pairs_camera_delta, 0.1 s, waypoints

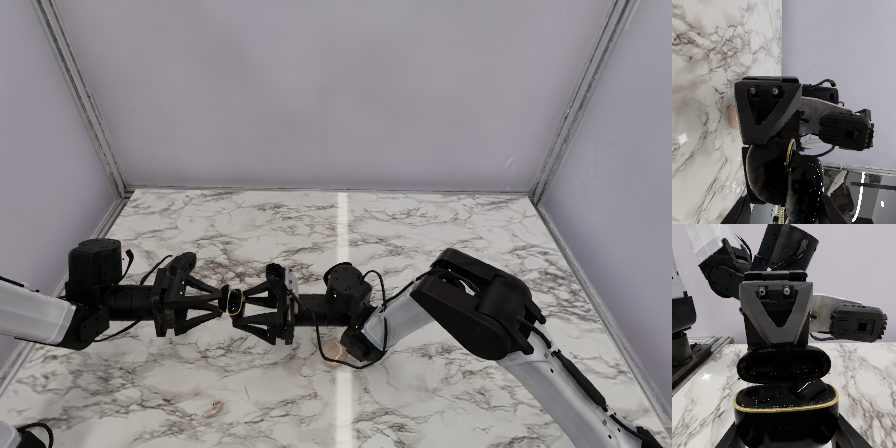R -162 148 689, -99 -4 -15, -9 -66 75, 52. L -204 132 667, 98 4 22, 17 -77 -62, 42. Camera 673, 2 -75 -66

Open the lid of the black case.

R: position x=-4 y=+9 z=+2 rotation rx=-0.7 ry=+0.6 rz=-2.0 grip=-11 | L: position x=+2 y=+1 z=-4 rotation rx=+1.2 ry=+2.3 rz=+1.1 grip=+1
